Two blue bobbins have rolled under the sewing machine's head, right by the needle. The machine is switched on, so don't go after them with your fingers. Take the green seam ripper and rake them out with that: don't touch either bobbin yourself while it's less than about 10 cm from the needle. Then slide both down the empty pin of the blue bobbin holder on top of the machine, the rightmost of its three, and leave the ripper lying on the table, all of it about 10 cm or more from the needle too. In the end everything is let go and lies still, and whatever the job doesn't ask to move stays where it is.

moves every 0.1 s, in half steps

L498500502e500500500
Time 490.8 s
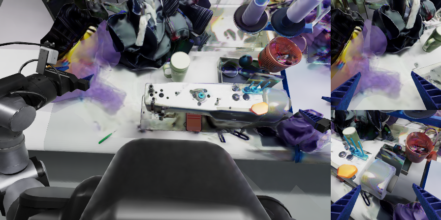C573 R628640298462559571589503545104e618586194 L425642333526561575595500468104e392641237

L493500507502496498500e500500496
L483498516506490497500e499502492
L474500521506486497500e499504490
L466502525508484495500e499504488
L457502532511480493500e500506482
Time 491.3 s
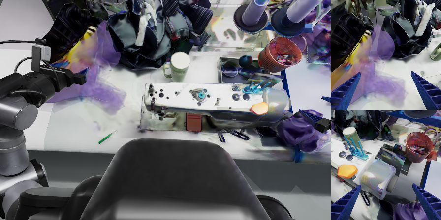C573 R628640298462559571589503545104e618586194 L420641338520555581597500477104e392642235

L447504533514476495500e500506480
L439502534514476497500e498504478
L435500533516476496500e498504476
L427498529520474498500e499504472
L424500526522474500500e499506468
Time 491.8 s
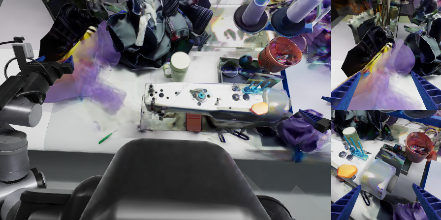C573 R628640298462559571589503545104e618586194 L401639348499538592600498502104e391643229

L422500520522476502500e501504468
L423498514522480504500e501504466
L428498505523484508500e500502464
L436500500523486512500e500502462
L447502493521492514500e502502462
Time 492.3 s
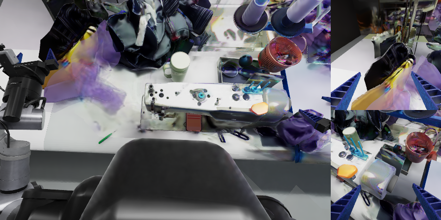C573 R628640298462559571589503545104e618586194 L383636351482517597598502518104e391644221

L461504488520498516500e502500462
L472508485520502516500e502498460
L492520479516508517500e502496460
L508530475510514519500e504496459
L521542470506520520500e504494459
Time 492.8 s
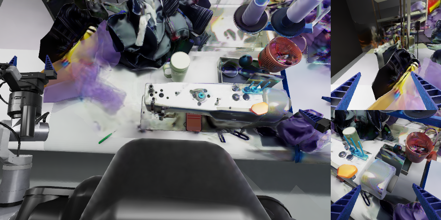C573 R628640298462559571589503545104e618586194 L380638346489495599598518511104e392643210

L535552464502524518500e504494459
L546570459496526517500e504492459
L556580452492530517500e506492461
L561594442485534514500e506490461
L564606431479534510500e506490463
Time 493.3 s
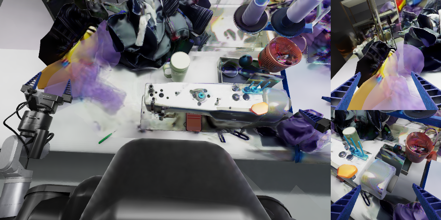C573 R628640298462559571589503545104e618586194 L395658334519502598593532482104e393641200

L563612421477534508500e507490465
L564614411473534507500e507488467
L559614402470532503500e507488467
L554610394468532501500e505488471
L547606389466530501500e505488473
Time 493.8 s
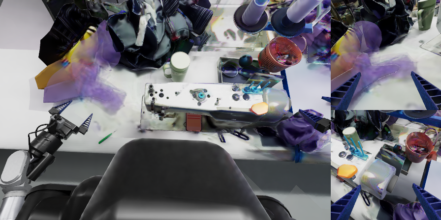C573 R628640298462559571589503545104e618586194 L412687309548528583580526445104e395638192

L541596389466526499500e506488475
L535584390468522497500e506488477
L530572395470520497500e506490479
L525562403472516499500e506492481
L518548418476514498500e505492485
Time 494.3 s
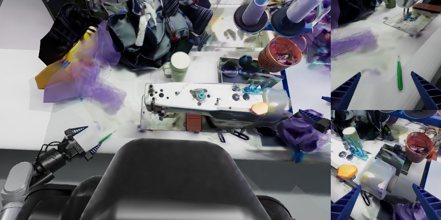C573 R628640298462559571589503545104e618586194 L420705284562546564568509427104e396635187

L515536432482510498500e503494490
L509526451486506497500e501494492
L507516469492504499500e502498496
L501506488e502498498
L500502496
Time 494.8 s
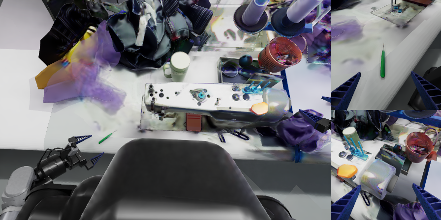C573 R628640298462559571589503545104e618586194 L422711273566551555563501423104e396634185

hold
hold
hold
L502502502498500500460
L502506504498500500460
L503508508500502500460
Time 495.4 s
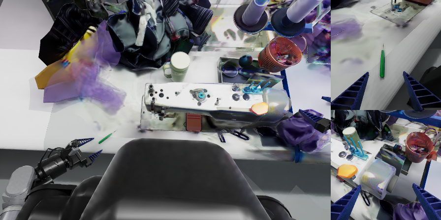C573 R628640298462559571589503545104e618586194 L422712273566552554563500423065e396634186

L503508510502500500460
L503506506500500500465
L503506506500500500481
L501506508500500500494
L503508508
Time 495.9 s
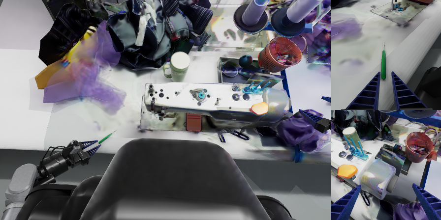C573 R628640298462559571589503545104e618586194 L423713275566552554563500422025e396636187

L503508508
L503506508
L501506508
L503508508
L503508508
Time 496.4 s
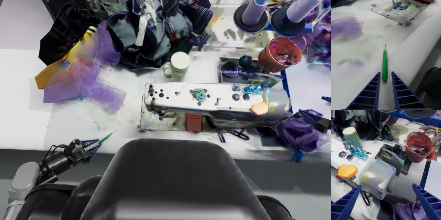C573 R628640298462559571589503545104e618586194 L424715276566552554563500422025e396638189

L503508508
L501506506
L500508504
L500510502
L502506502
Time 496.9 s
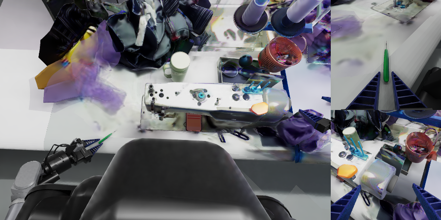C573 R628640298462559571589503545104e618586194 L424717277566552554563500423025e397639190

L502506502
L500510502
L500508500
L500500500
hold
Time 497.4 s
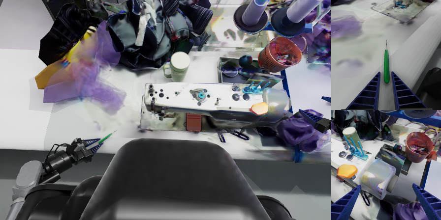C573 R628640298462559571589503545104e618586194 L424717278567551554563500422025e397640191

hold
hold
L500500500
hold
L500498500502500500475
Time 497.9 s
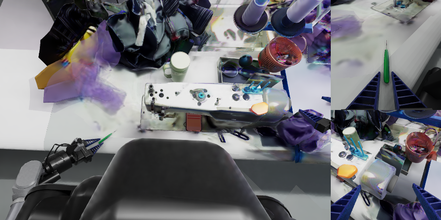C573 R628640298462559571589503545104e618586194 L424717278566551554563500422018e397639191

L500498500502500500475
L500500500500500500489
L498500500500500500490
L500500502500500500490
L500500502500500500490
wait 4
L510482501494498497490
L522466502487496493490
L536470498479494490490
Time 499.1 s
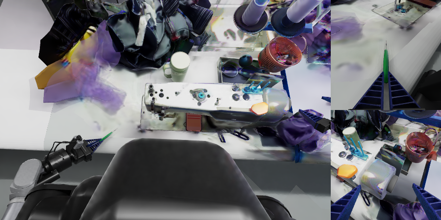C573 R628640298462559571589503545104e618586194 L426714278567552553565495424010e395637190

L544482496471490487490
L546484495468490485490
L546484495468490485490
L546486495468490485490
L548484497470490485490
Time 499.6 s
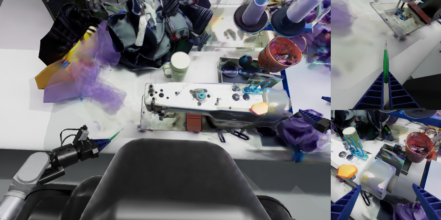C573 R628640298462559571589503545104e618586194 L438710278569558543570461440010e387629195

L546484499472488485490
L548484499472486483490
L548486499472486483490
L548488499472486483490
L548488501474484482490
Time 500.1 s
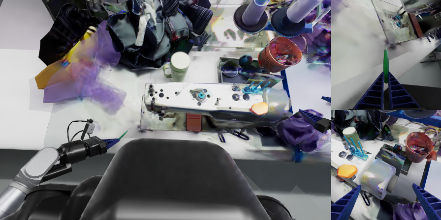C573 R628640298462559571589503545104e618586194 L449707278572558538569437465010e383627201

L548488501474482482490
L548486501476482480490
L548488501476482480490
L548488501476480482490
L548488501478480482490
